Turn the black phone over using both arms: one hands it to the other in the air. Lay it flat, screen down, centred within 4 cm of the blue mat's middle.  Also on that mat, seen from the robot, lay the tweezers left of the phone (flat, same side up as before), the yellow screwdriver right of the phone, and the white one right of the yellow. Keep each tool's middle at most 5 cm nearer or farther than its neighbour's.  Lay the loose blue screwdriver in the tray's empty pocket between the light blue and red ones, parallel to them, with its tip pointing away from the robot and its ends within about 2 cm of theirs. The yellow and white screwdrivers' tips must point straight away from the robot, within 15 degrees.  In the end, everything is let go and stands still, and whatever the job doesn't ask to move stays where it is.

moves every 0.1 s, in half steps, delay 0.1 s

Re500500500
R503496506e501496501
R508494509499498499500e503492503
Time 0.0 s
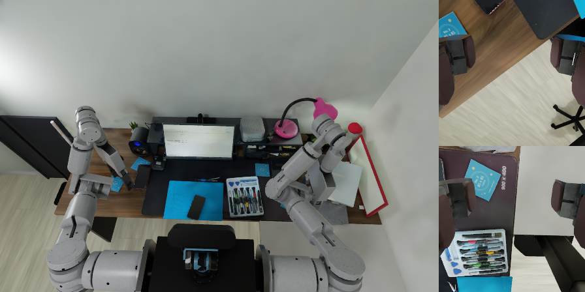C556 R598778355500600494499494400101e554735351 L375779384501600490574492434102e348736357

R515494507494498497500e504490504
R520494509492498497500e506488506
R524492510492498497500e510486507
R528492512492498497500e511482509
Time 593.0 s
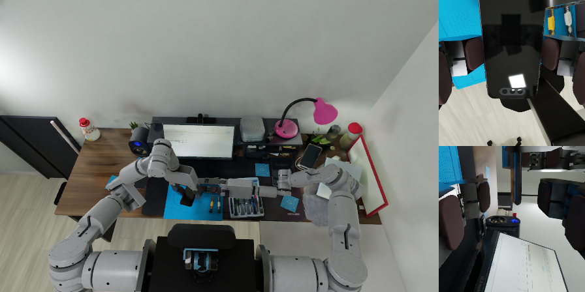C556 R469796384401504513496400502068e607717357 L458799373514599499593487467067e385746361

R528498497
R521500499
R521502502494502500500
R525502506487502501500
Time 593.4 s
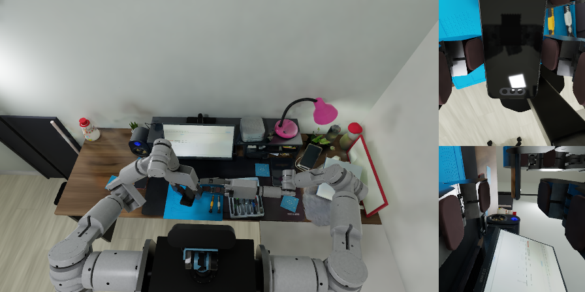C556 R474796384401505513496400503068e610716356 L458799373514599499593487467067e385746361

R528504509486502500500e504492499
R527506507486504500500
R521506510483504500500 L504512504500496503500
R515506513479504501500 L508522506500492506500
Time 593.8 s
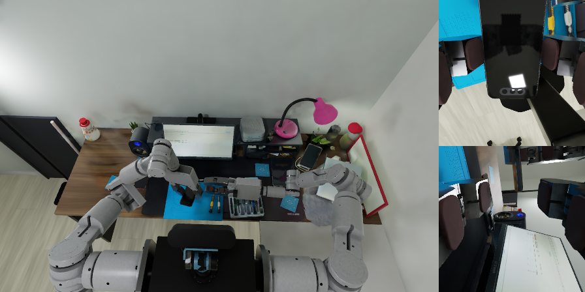C556 R479797385401506514496401514068e612715355 L458799374514599499594487467067e385746361

R511506514479506501500 L510526507500492506500
R507506510487504501500 L507516504500494503500
R506504506492502500500 L506516503500494503500
R506504506489502500500 L508522506499492504500
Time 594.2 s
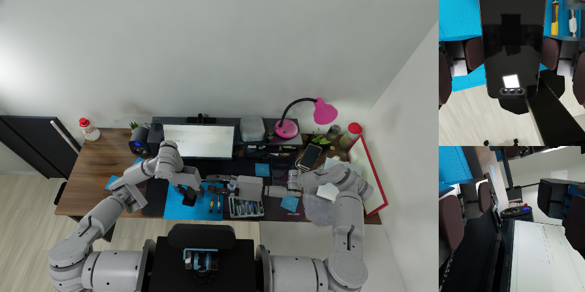C556 R481798387402507516497404526068e613714355 L459803375511599500595490472067e388747361

R506504506487502501500 L510526507499490504500
R506504509489502500500 L510526507500490506500
R506504509489502500500 L508526506500490506500
R507502507490502501500 L510522504500492506500
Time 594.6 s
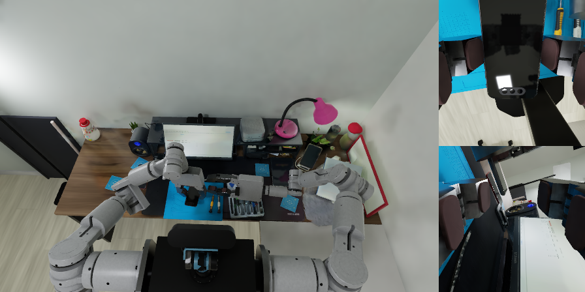C556 R482799388402508517498406535068e613714355 L461808377507600500598493479067e391748360

R507504507487504501500 L510524504499492504500
R507506510486504500500 L510524507499490504500e523514489
R508506509486502500500 L510526507500490506500e526516489
R508504509486502500500 L513526504500490506500
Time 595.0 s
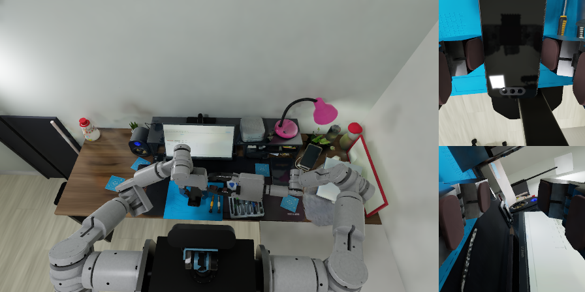C556 R483800390402510519500410544068e614713355 L464813378504600500599496486067e395749359

R507504510487504501500 L510526504500492503500
R510506513482506501500 L507526504500494503500
R513508516473506501500e491488503 L506528503500494503500
R513508513479504501500e489488503 L504522501500496503500
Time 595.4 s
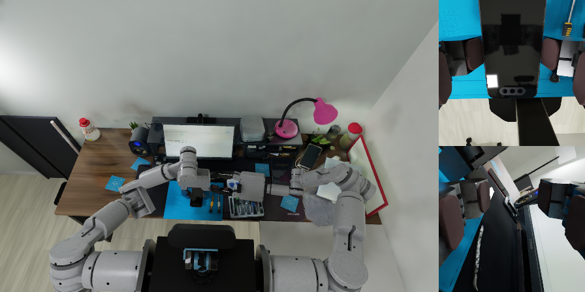C556 R486801393403512521502417556068e614712355 L465819379501600501600499491067e398751357

R511508514477504500500 L501520501e511518489
R514510517470506501500 L501524501499498501500e511522486
R510506513482504501500 L503518497
R511508514480504500500 L500516500
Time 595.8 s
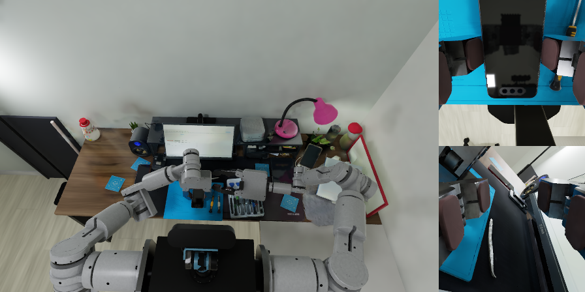C556 R489803396404515522505429570068e613710355 L466824380499600500600501494067e400754355

R515510519470506501500 L500522500
R510504513482504501500 L500516500
R510506513482504501500 L499516499
R515510519472508500500 L500520500e506522486
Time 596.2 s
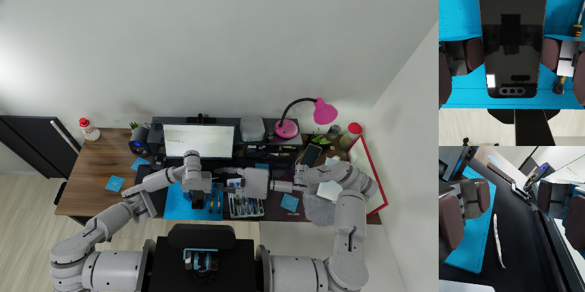C556 R491804400404518523509442581068e613708355 L466827379500600500600500494067e399756354

R511508514482506498500 L500516500e507522485
R510504513482504501500 L503506497
R514508517472506503500
R510508513480504500500
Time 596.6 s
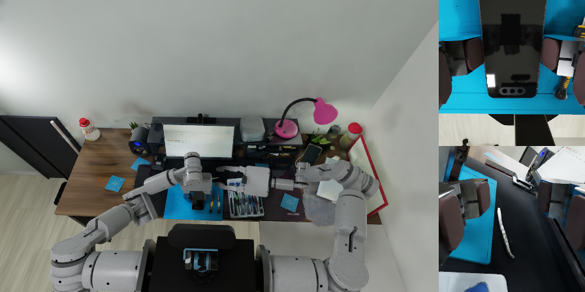C556 R494806403405522523513458590068e613707355 L466830379500600500600500494067e400759353

R510508513480504500500
R514508517470506501500
R511506514482504501500
R511506514482504501500 Le507508493
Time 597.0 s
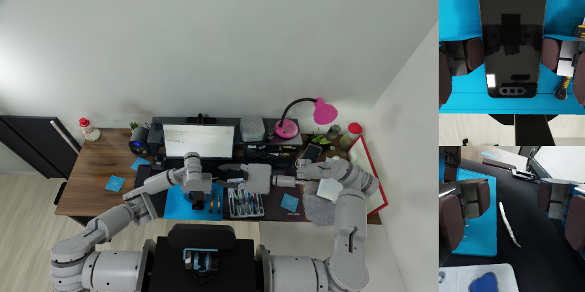C556 R497808406406525523516475595068e612705355 L466830379500600500600500494067e400759353

R514510517470506501500e482494504 Le506510492
R510506513482504501500e482494504
R504510513486502500500
R504518513477504500500
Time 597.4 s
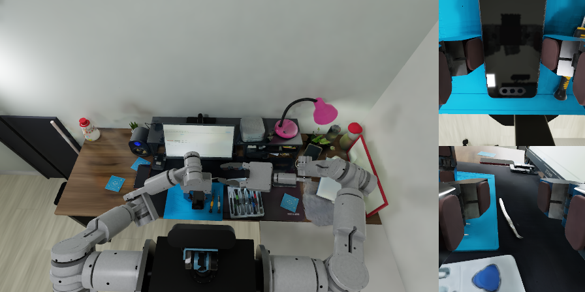C556 R499809409406528521520491598068e609705356 L466829380500600500600500494067e401759352

R503516514479504501500
R497516508489502500500
R491518506
R490516504
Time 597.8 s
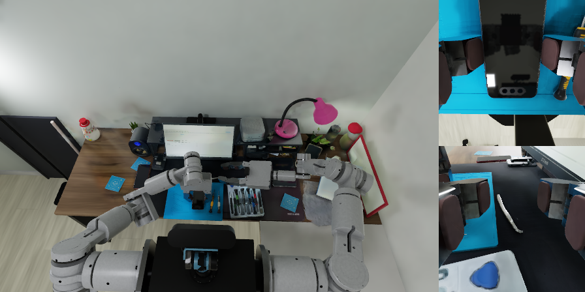C556 R499812412407530520522502598068e606706356 L466829380500600500600500494067e401759352

R490514504
R493512504
R491510503497500500500
R491510503
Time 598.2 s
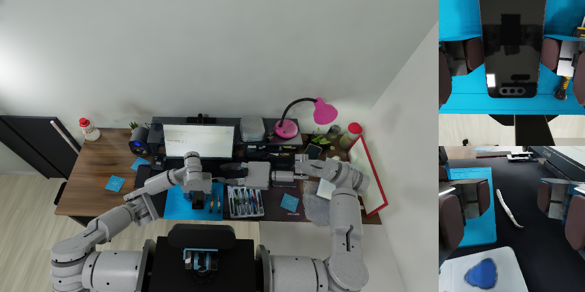C556 R498816412407531520522502598068e605709357 L466829380500600500600500494067e401759352

R494508503
R496508501
R496508501
R496508501
